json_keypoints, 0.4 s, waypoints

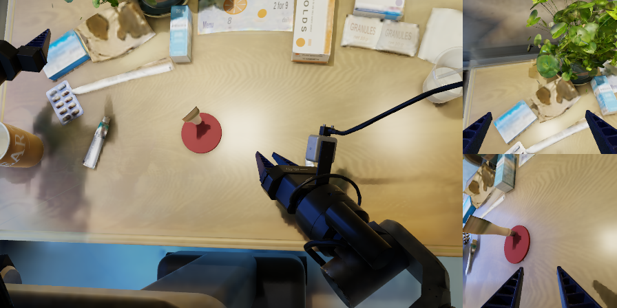R 251 -171 85, 64 51 -57, 4 -77 -64, 37. L 436 229 264, 80 -10 -59, -13 -99 -1, 103. Camera 154 -207 846, 13 13 -98, 1 -99 -13
{"right": {"points": [174.0, -232.1, 153.7, 250.3, -149.2, 103.6, 252.4, -192.7, 67.0]}, "left": {"points": [340.2, 240.9, 335.1, 428.2, 168.0, 263.4, 444.3, 290.3, 264.8]}}

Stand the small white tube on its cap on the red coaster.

{"right": {"points": [172.7, -270.6, 168.8, 255.1, -199.9, 110.1, 234.5, -234.4, 68.3]}}
